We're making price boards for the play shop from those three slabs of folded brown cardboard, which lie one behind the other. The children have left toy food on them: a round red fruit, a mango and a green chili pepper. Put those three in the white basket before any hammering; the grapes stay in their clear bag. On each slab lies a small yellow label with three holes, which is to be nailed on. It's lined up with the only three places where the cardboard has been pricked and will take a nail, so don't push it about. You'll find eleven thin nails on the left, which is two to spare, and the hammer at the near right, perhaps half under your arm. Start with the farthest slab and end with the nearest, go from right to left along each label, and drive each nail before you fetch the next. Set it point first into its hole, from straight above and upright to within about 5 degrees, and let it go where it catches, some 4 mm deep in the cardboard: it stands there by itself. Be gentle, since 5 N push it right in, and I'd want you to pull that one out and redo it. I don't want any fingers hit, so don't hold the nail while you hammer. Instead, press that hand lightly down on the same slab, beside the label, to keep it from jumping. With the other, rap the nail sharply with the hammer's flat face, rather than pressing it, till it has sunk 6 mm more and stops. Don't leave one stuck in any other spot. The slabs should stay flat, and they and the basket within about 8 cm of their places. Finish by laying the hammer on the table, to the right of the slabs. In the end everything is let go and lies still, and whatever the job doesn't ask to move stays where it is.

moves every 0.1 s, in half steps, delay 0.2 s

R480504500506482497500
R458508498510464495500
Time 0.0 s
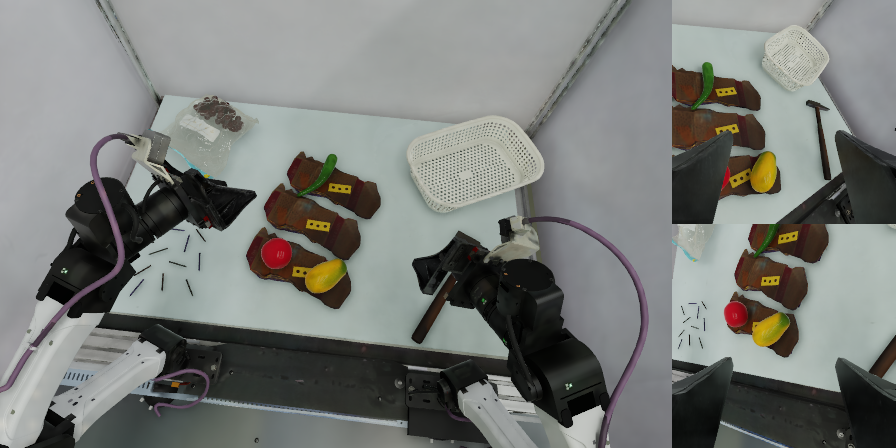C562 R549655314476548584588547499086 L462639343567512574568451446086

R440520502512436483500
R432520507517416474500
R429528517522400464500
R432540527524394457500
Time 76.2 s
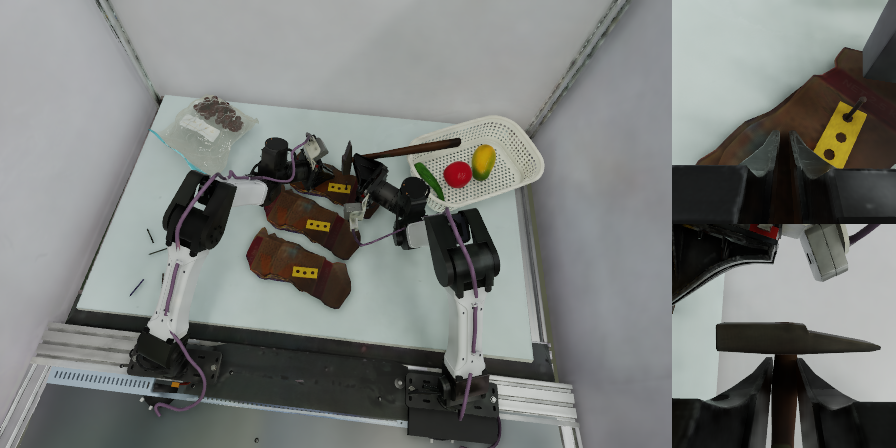C562 R516701401419497558500400495020 L504729412589527537538501407008

R500516498 L496510498
R502512500 L496510498
R500508500 L496510498
R502508500 L496510498
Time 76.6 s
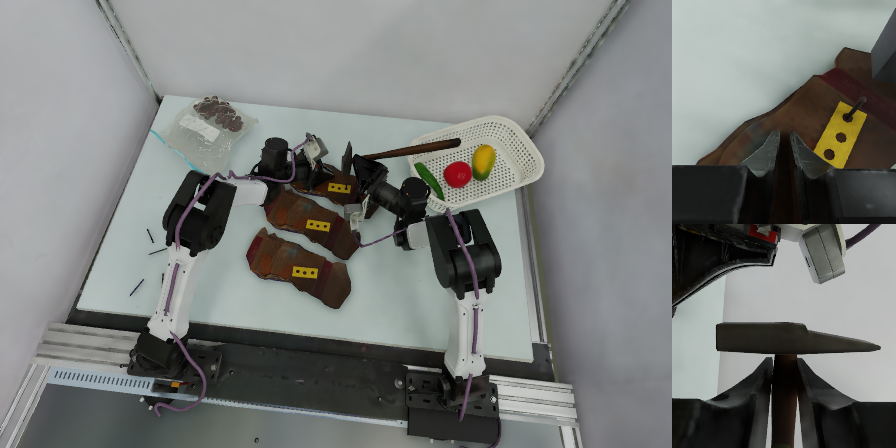C562 R516702400418498558500400496020 L504729412589527537538501407008

R502506502 L496510498
R502506502 L496510498
R500506502 L496510498
R500506502 L496510498
R500504502 L496510498
R500504502 L496510498
R500504502 L496508498
R500504502 L496510498
R500504502 L496510498
R500504502 L496510498
R508494495 L503472508510500497500
R515484488496500498490 L508434519521500492500
R529474473494500497490 L510394523529502487500
R542462457491500495490 L515354527538502482500
R555446450493500495490 L504344518541504484500
R562436453499500494490 L493332509543508486500
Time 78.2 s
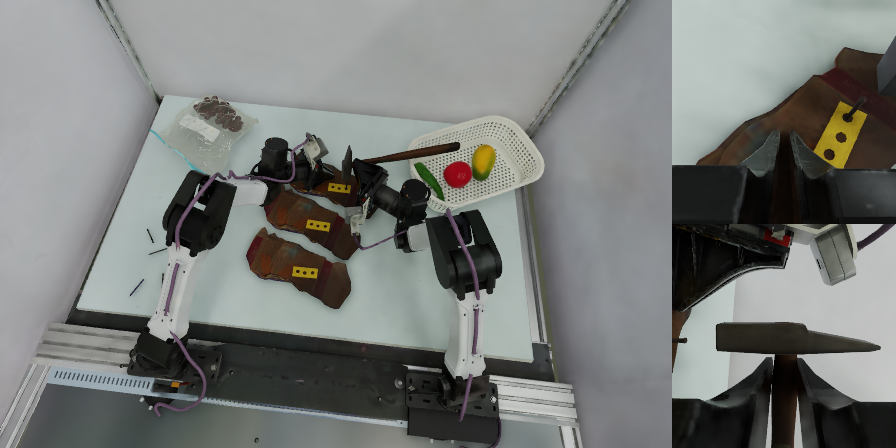C562 R517705397418502557499400502020 L504729412589527537538502408008

R554450460501500494490 L444366480527510505500
R542476461497498492490 L396416448509510525500
R527496469495498494490 L343456416487510552500
R517500474495496494490 L316474396477510567500
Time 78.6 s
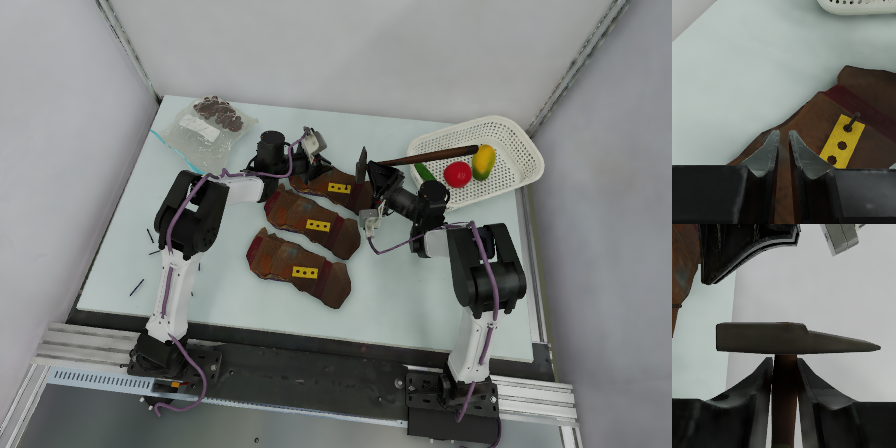C562 R525698392419504559498400504020 L501719412588527540538510408008

R510492483 L318464394477508571500
R509484487 L329458397479506571500
R507476489506498497490 L334462407483502568506
R507474491508498497490 L341464420485500566506
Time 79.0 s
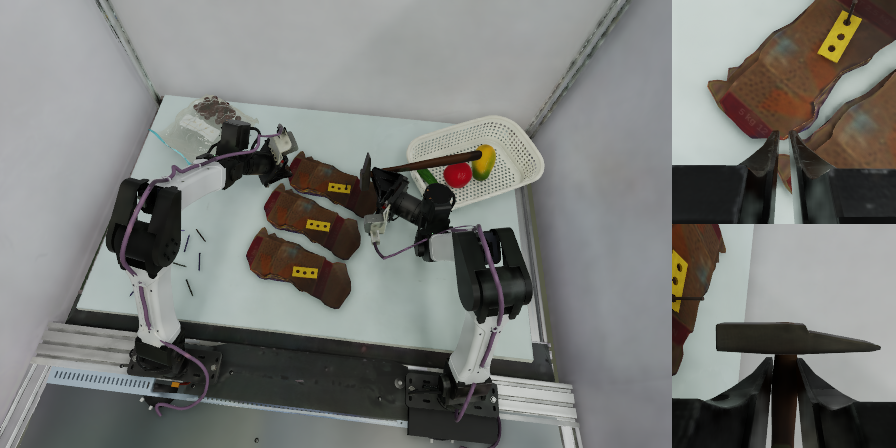C562 R527701389419508558496400509020 L470714400571560536536512408008

R507474491506498497490 L342460434491498565507
R507474491506498497490 L341456444494496563500
R507476493506500497490 L344458448496492563500
R504484496 L346464449496490563500
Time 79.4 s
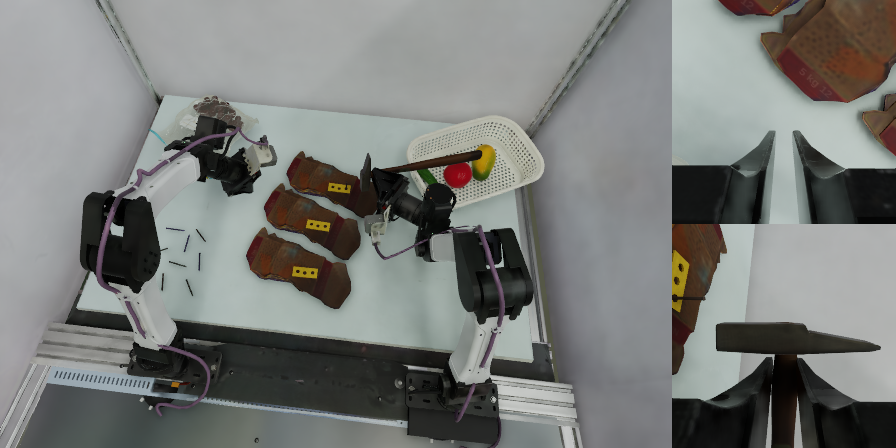C562 R528700388419508557496400509020 L449715390549583528533512406015

L352472449496490561500
R500512500 L352484447496490561500
R500514500 L357500440494488557500
R500510500 L365514437491488553500
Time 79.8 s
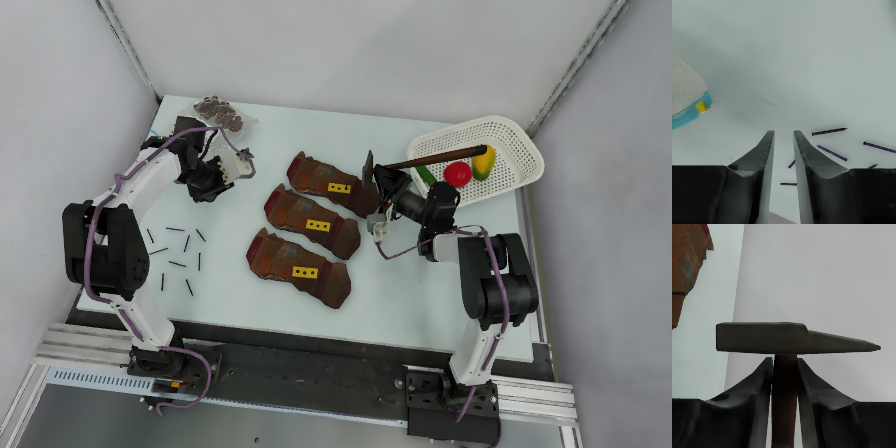C562 R528696388419507558495400505020 L426713382518595524532517407016

R500508502 L382522444491488547500
R500506502 L394524451492488541500
R500506502 L419528458493492529500
R500506502 L436534464494496521500
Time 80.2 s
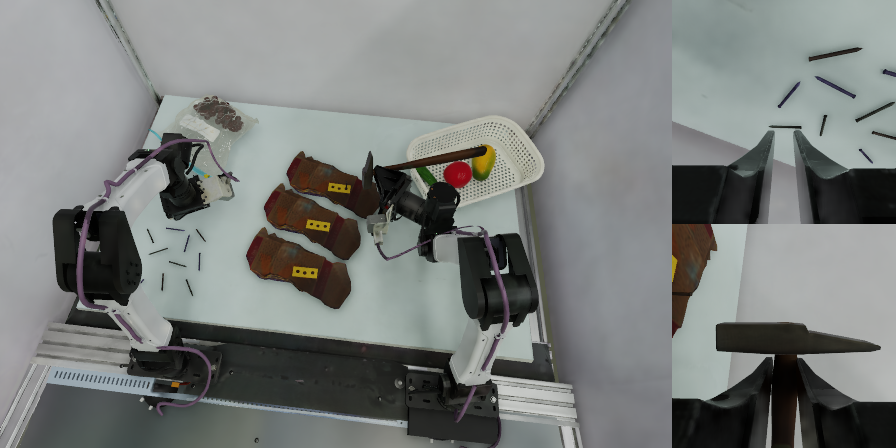C562 R528697388419507558495400506020 L404720369488599511533514406016

R500506502 L453538471495498511500
R500506502 L463540474494498505500
R500506502 L472540479496496500500
R500504502 L478538484498494498500
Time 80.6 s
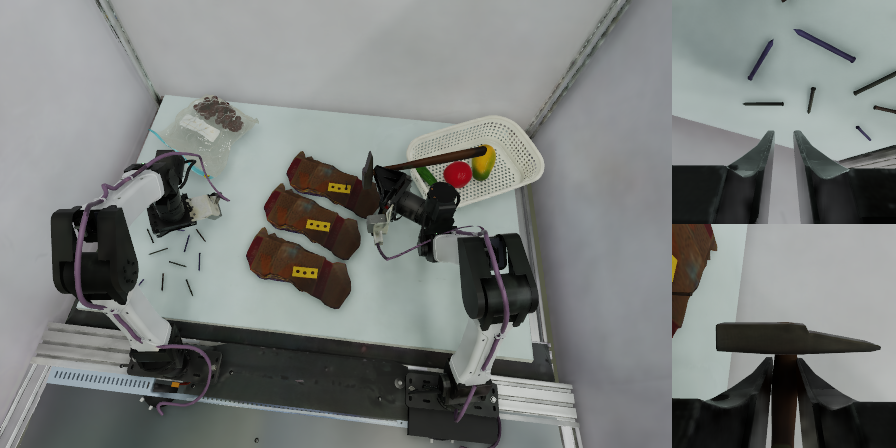C562 R528697388419507558495400506020 L396725362479598502533509406016

R500504502 L489532491500496496500
R500504502 L496524496500496496500
R500504502 L502518500502496496500
R500504502 L504514500501496494500
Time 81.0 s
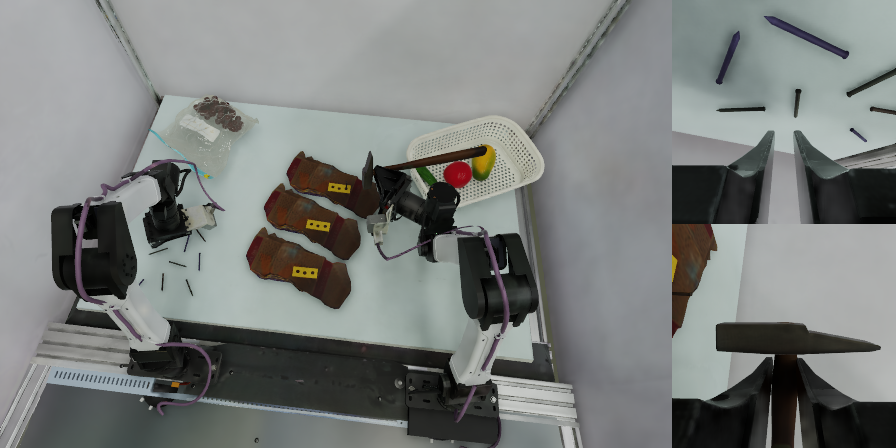C562 R528697388419507558495400506020 L392730357478597496534504406016

L504510502503496494500
L504506502506496495500
L506504503506496495500
L506504503506496495500
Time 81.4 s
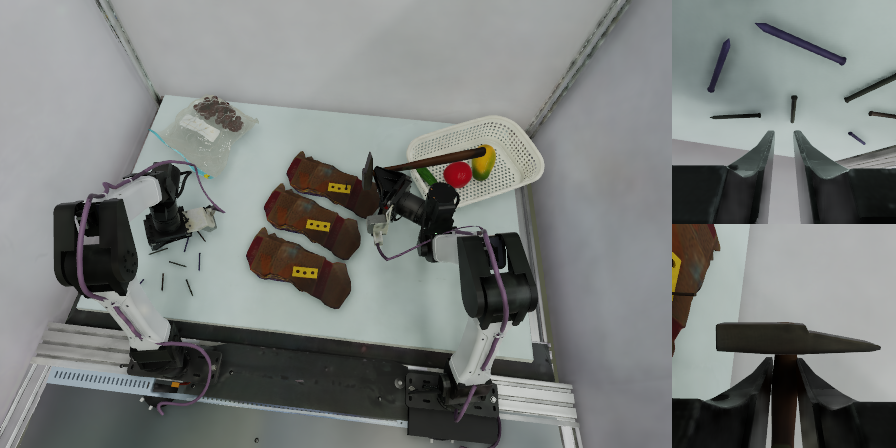C562 R528697388419508557495400506020 L392732357478597493534501406016

L506504503506496495500
L506504503506496495500
L506504503506498495500
L506502503506498495500
L505500506506498495500
L503498506506498497500
L501496506
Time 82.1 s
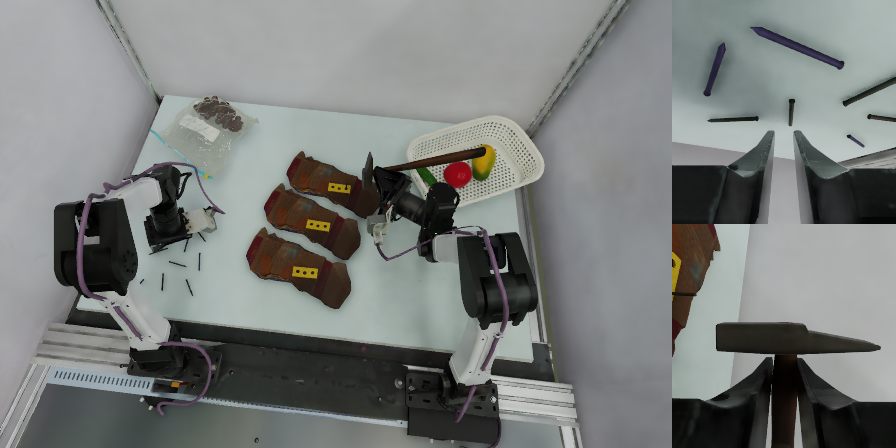C562 R528697388419508557495400506020 L392733356479598494535501406016

L500494502
L500494502
L500494500
L498494500
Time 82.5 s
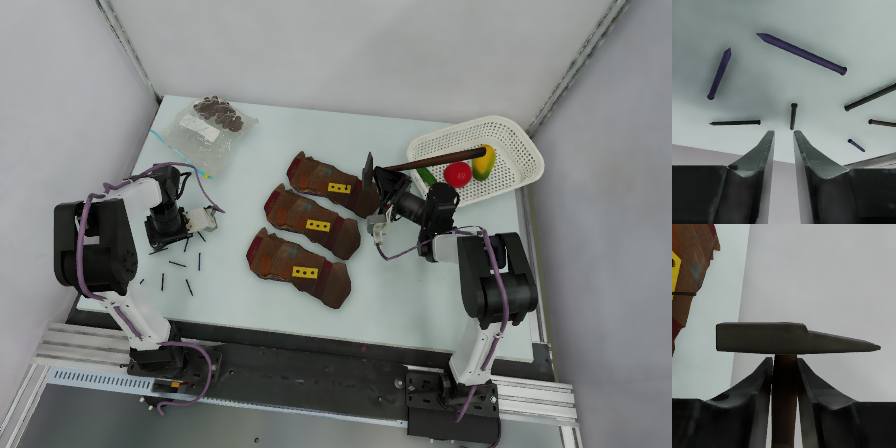C562 R528697388419508558495400506020 L393733357480598495535502406016

L498496500
hold
hold
hold
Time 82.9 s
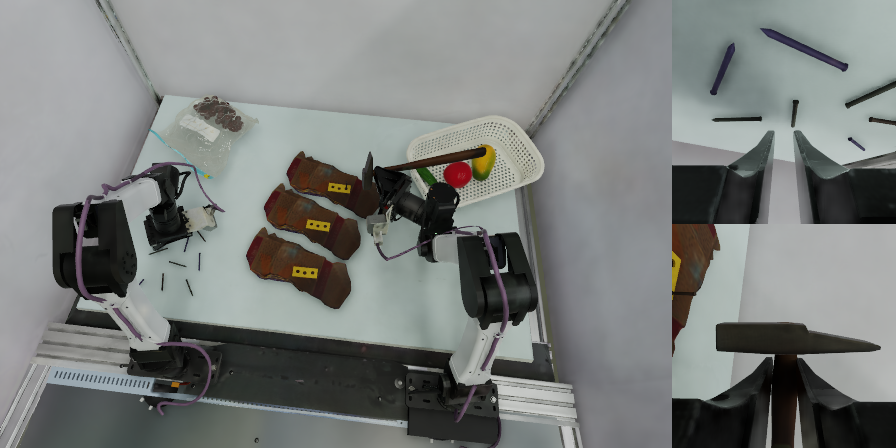C562 R528697388419508558495400506020 L393732357480598496536503407016

L504504502498502498500
L508506503
L508508501496502498500
L506510501494502499500
L504514500494502499500
L504516498492502499500
L504518498492502499500
L504520496490502499500
L504522496490502499500
L504522496490502499500
L504520498492502499500
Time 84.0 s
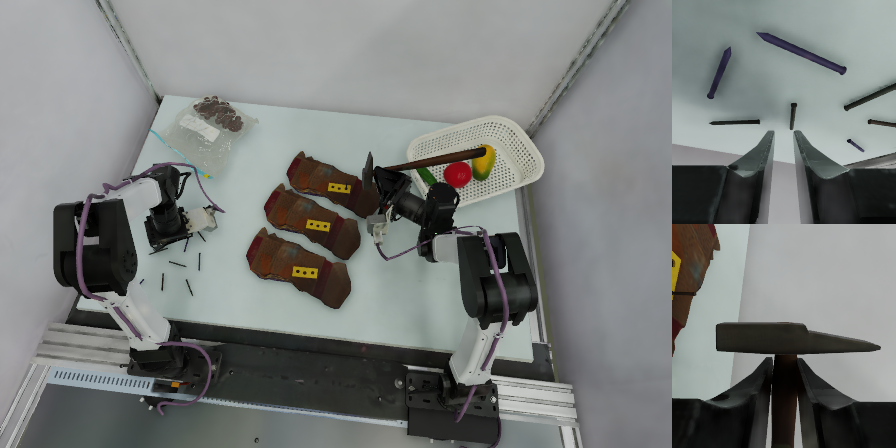C562 R528697388419508558495400506020 L393733357480598495536502407016

L504520498492502499500
L504520498492502499500
L504522496490502499500
L504522496490502499500
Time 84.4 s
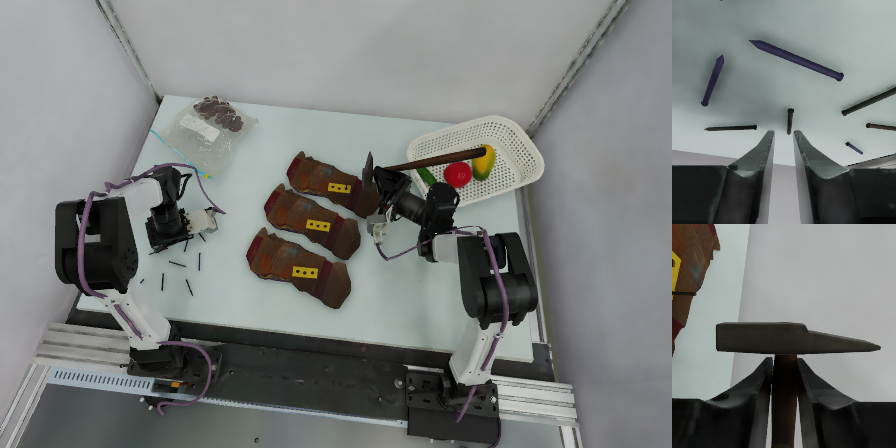C562 R528697388419508558495400506020 L393734356480598493536500407016

L504522496490502499500
L504520498492502499500
L504520498492502499500
L504520498492502499500
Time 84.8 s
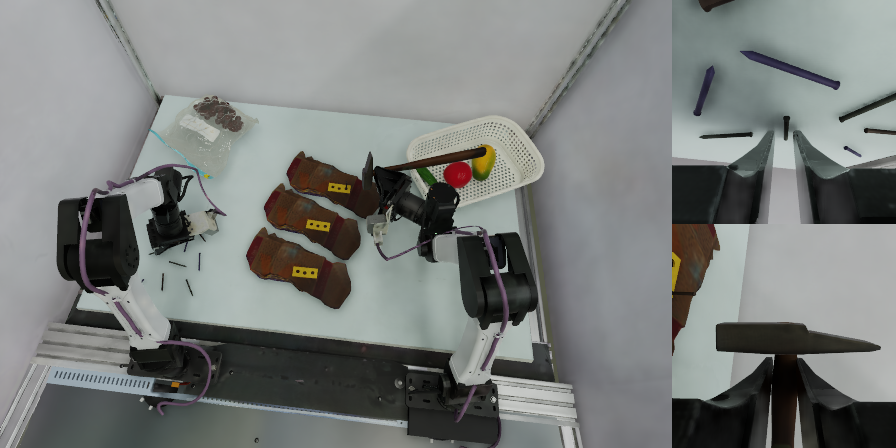C562 R528697388419508558495400506020 L393736355481598491536498407016

L504520498492502499500
L504522496492502499500
L504520496492502499500
L500500500500500500500
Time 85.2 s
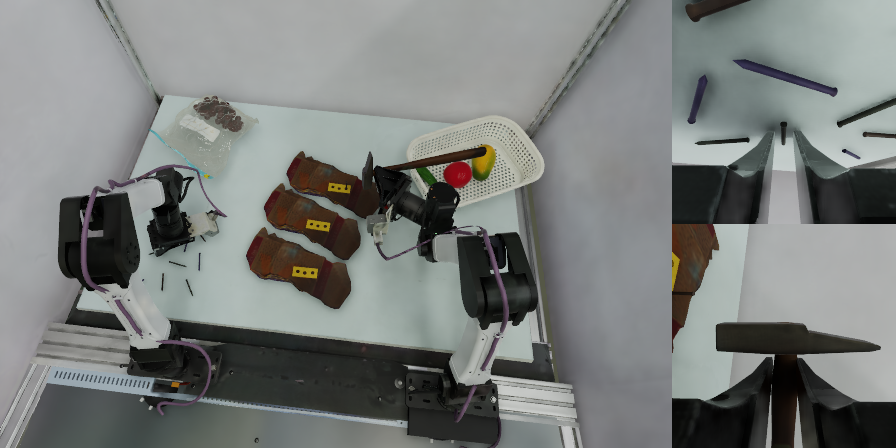C562 R528697388419508558495400506020 L393737355481597489536496407016

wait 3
L502502500500500500484
L502502500500500500484
L502500500500500500491
hold
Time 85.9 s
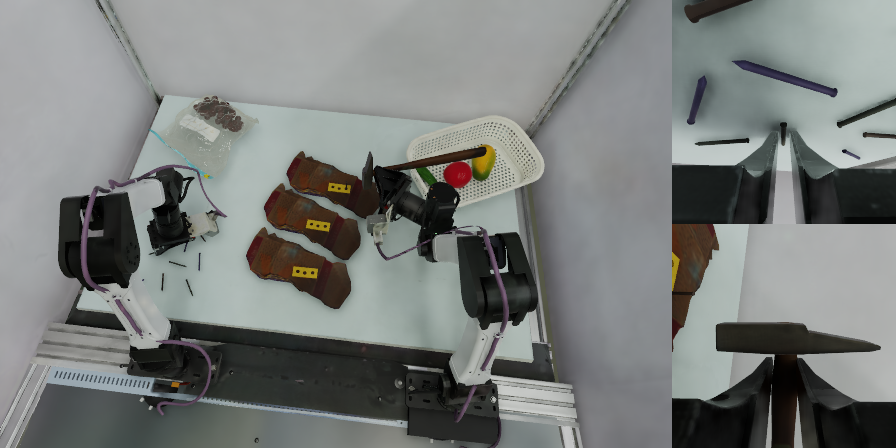C562 R528697388419508558495400506020 L393737355481597489536496407006

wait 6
L513484507505498493500
L526466513513496489500
L564442538525496471500
L596422556534496460500
L638412586542498443500
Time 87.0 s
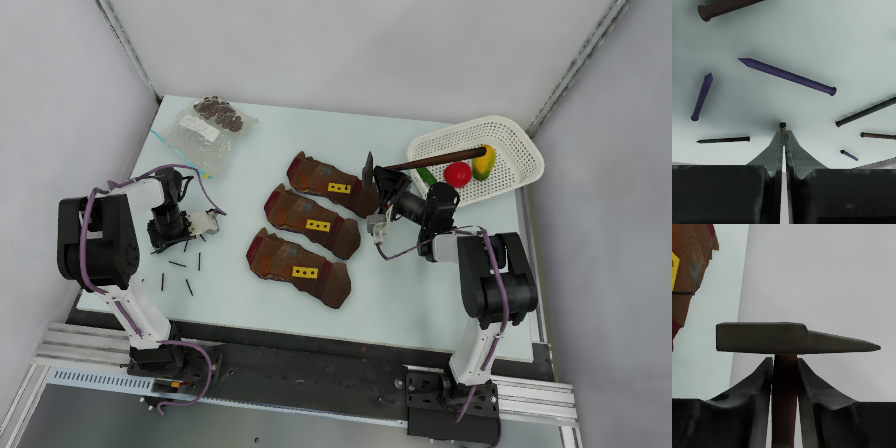C562 R528697388419508558495400506020 L394736356483598492537499407001

L662408610549498433500
L672408613549500427500
L672410611547504427500
L674406613547506427500
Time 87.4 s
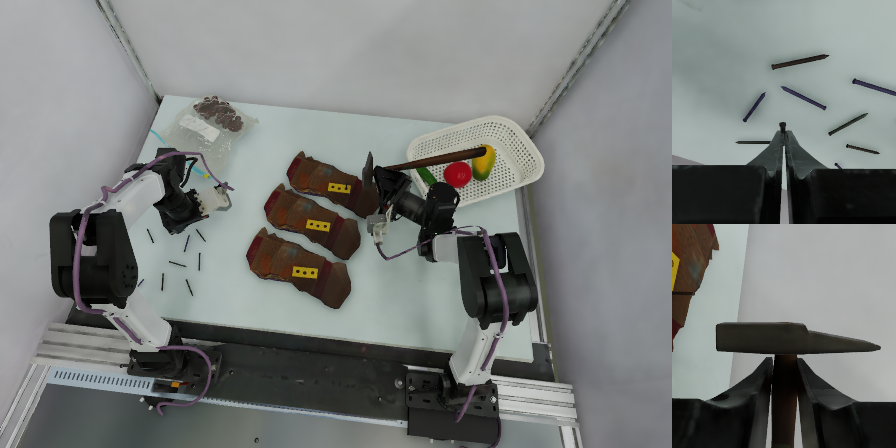C562 R528697388419508558495400506020 L411724366506599512539508408001

L675400617549506427500
L679392618551508424500
L681386618552508422500
L683380616556510420500
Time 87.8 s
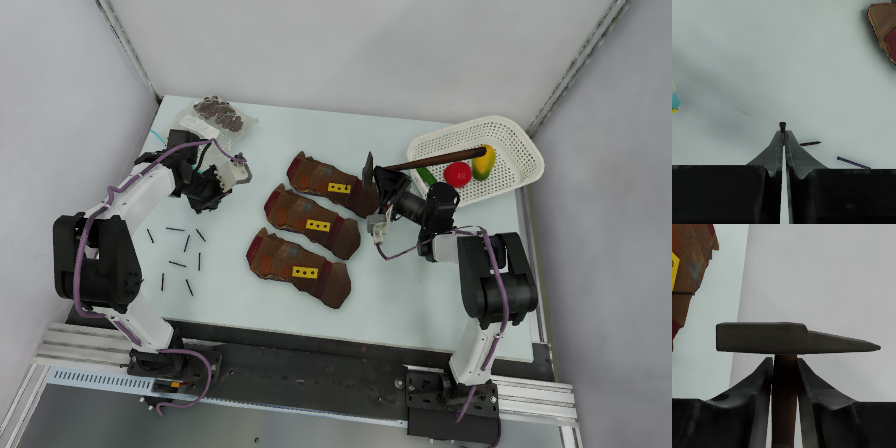C562 R528697388419508558495400506020 L434714379536589529541512410001

L683374614558510418500
L682374604558510416500
L680384590554510414500
L672420565544510419500
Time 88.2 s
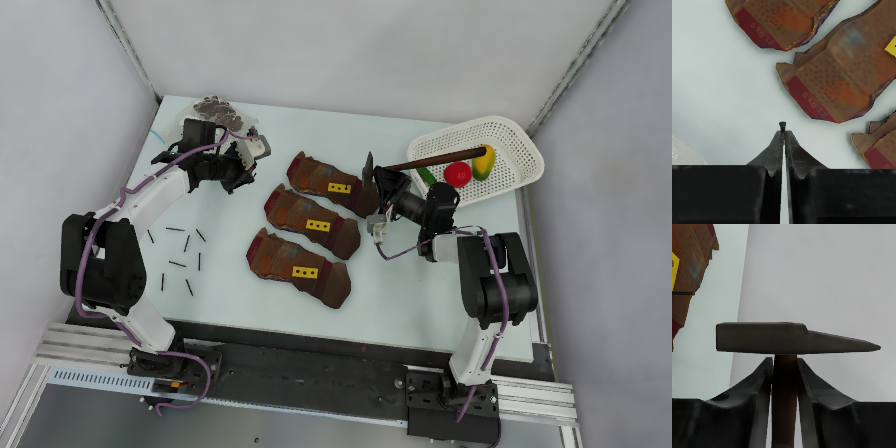C562 R528697388419508558495400506020 L458701392563563545545518412001

L664446550538510424500
L648470535531510434500
L638482528528508439500
L616518518516506456500
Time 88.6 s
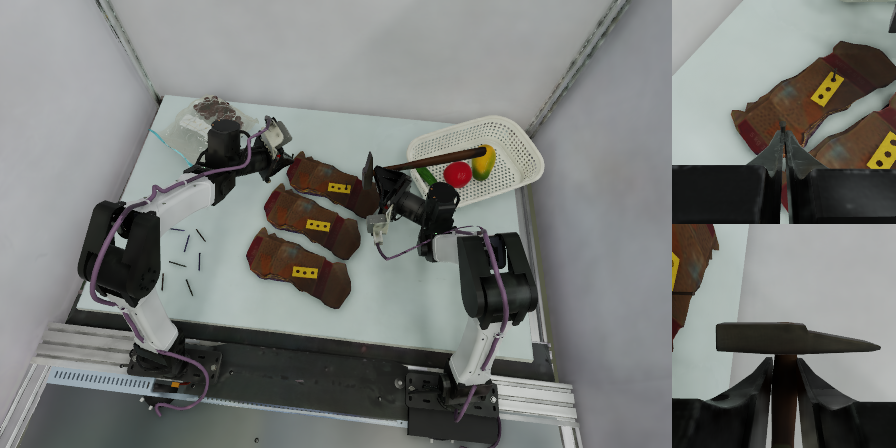C562 R528697388419508558495400506020 L482696399580532550548515414001

L602554510505504469500
L581560508498502484500
L569552511497500490500
L556522518503500494500
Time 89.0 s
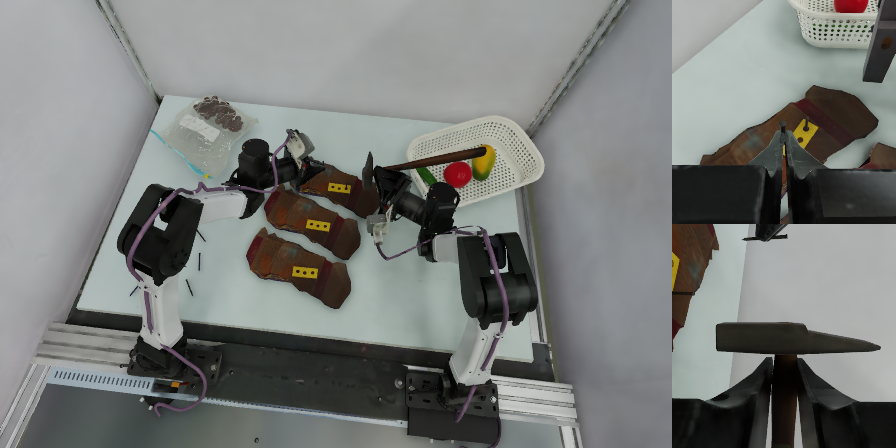C562 R528697388419508558495400506020 L500705399587517546545507411001

L547494527511500493500
L535482527513500493500
L525488524511498493500
L518490520512498495500
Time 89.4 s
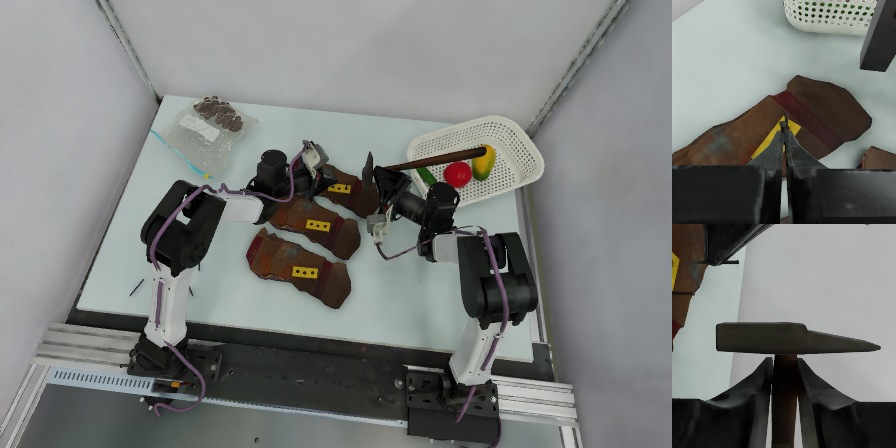C562 R528697388419508558495400506020 L507715398588521543544501410001

L518488518514500495500
L518482520516500494500
L518478520515500492500
L518476520515500492500
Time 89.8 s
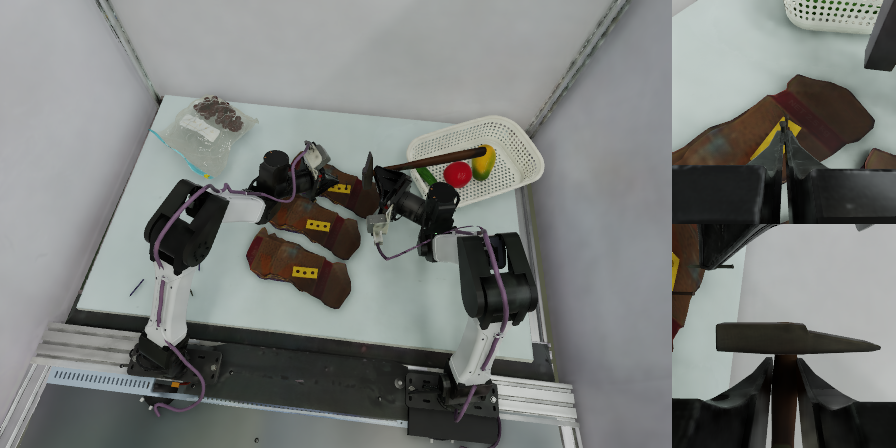C562 R528697388419508558495400506020 L507716398588521543544500410001

L518476518515500492500
L516478516514500495500
L509482511510500497500
L503490506506500497500
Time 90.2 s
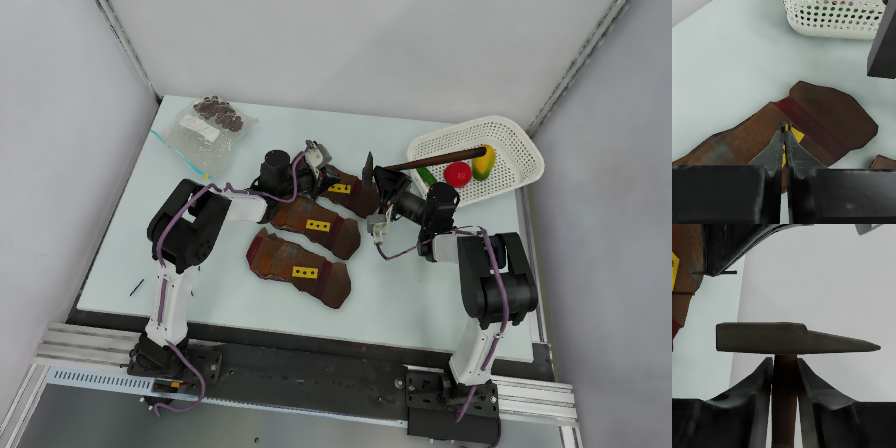C562 R528697388419508558495400506020 L509715400588518544544503410001

L498496504
hold
L496506500
L496506500
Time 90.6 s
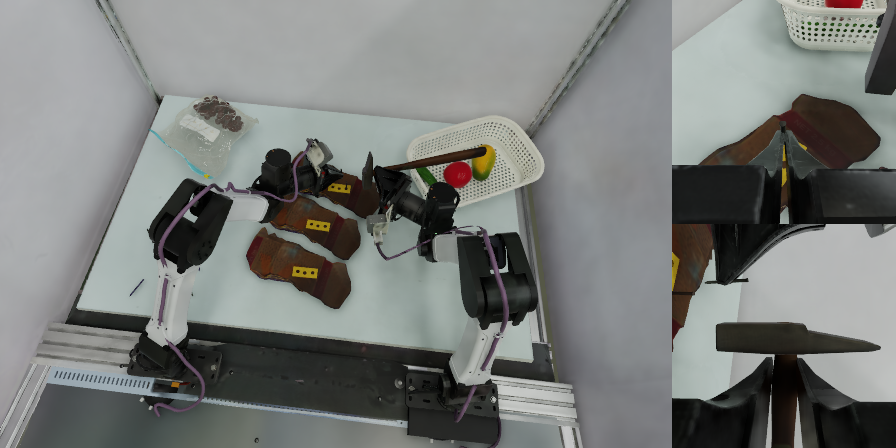C562 R528697388419508558495400506020 L510713401589515544544505410001

L496506500
L498506500
L498506498
L496504500
L498504500
L498504500
L498504498
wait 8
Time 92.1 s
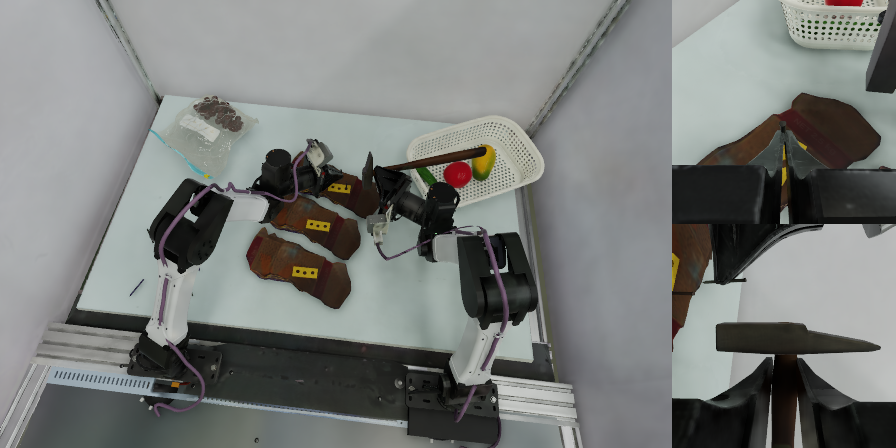C562 R528697388419508558495400506020 L510713401589516544544505410001

L498508498498498502500
L498514498
L498520496
L496524498496498502500
L496530496494498505500
L496532496494498505500
L496530496494498503500
L498528496
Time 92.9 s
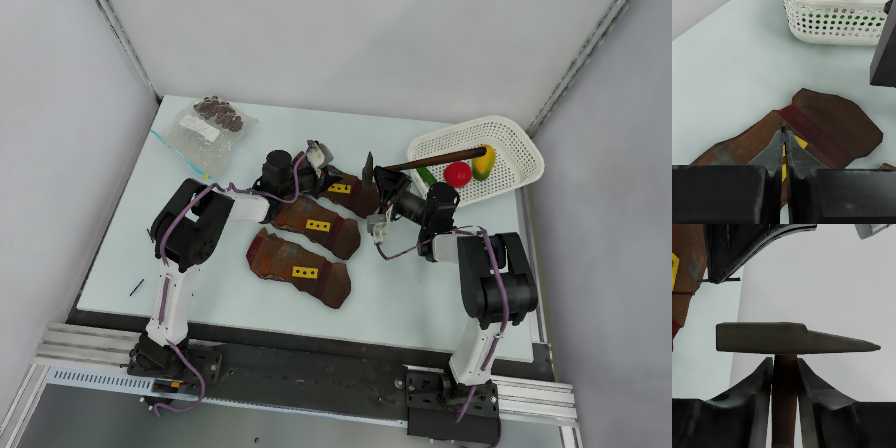C562 R528697388419508558495400506020 L509715401588517544544504410001

L498526496
L498522496496500502500
L498518496
L498518496
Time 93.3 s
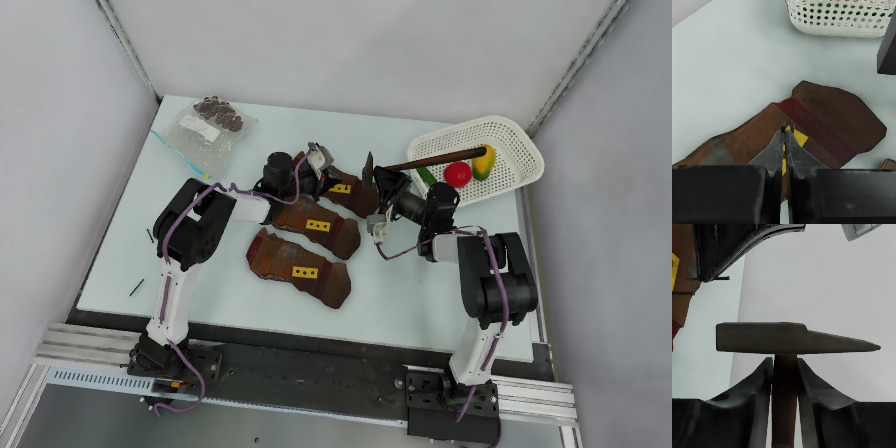C562 R528697388419508558495400506020 L509719400588519544544503410001

L498520496496500502500
L498522496
L498520496
L498518496
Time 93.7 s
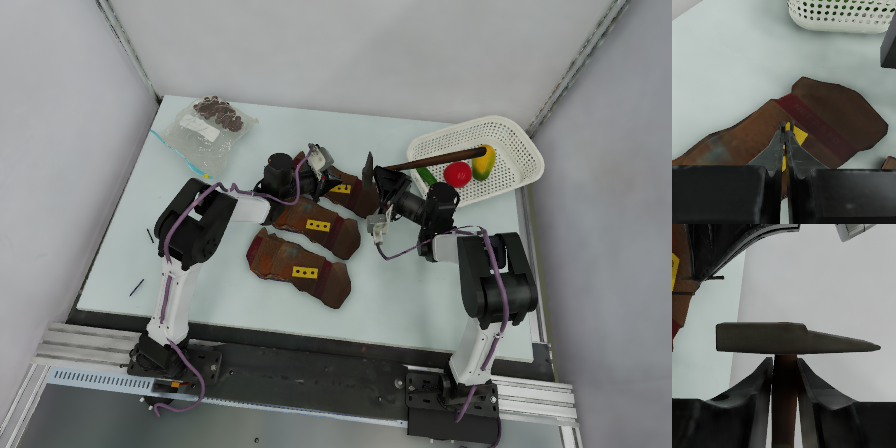C562 R528697388419508558495400506020 L509720400588520544544502410001

L498518496496500502500
L498518496
L498520496
L498520496
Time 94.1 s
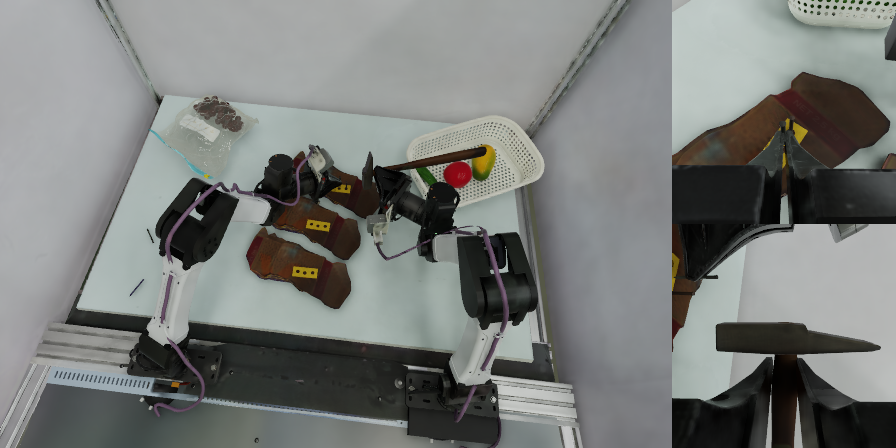C562 R528697388419508558495400506020 L509721400588520544544502410001

L496522496496498502500
L498520496
L498514496
L498514496
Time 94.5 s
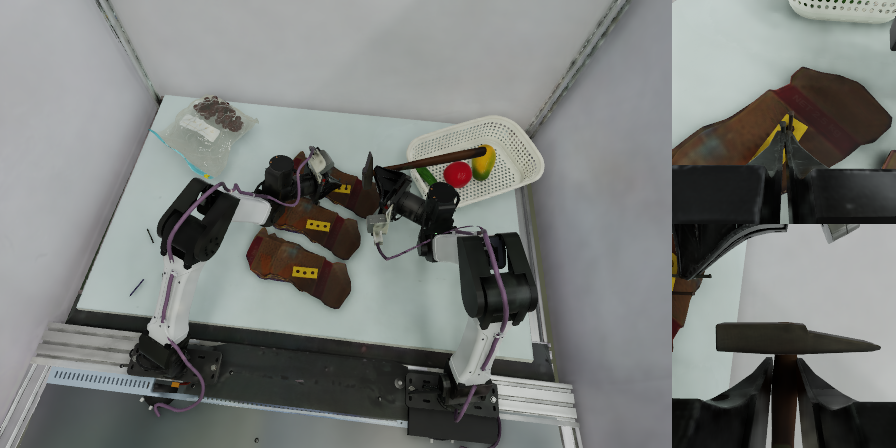C562 R528697388419508558495400506020 L509723400587522544544501410001

L498514496
L498514496
L497512494
L498512496
